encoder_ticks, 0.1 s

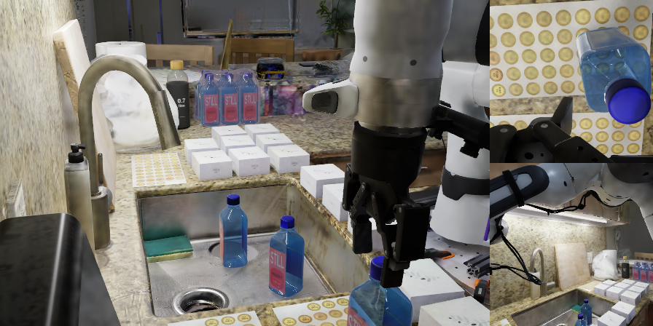R joints 18 18 18 -103 -7 120 51, 529 356 163, 1 0 -100, 20 98 0, 66. Camera 875 772 459, -39 -87 -32, -91 41 0
2253,2258,2248,881,1966,3419,2628,66

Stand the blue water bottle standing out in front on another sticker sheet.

2254,2252,2253,888,1973,3404,2623,72
